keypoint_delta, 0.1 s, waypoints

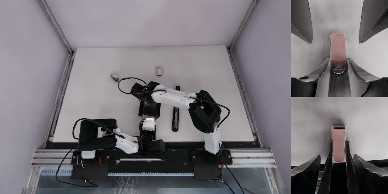R -8 883 367, 0 99 10, 99 1 -11, 52. L -10 936 334, 12 32 94, 99 -2 -12, 26. Camera 957, -3 87 49, 100 3 0

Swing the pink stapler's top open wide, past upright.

R498522492505500488495500488 L496502500468499505520497498
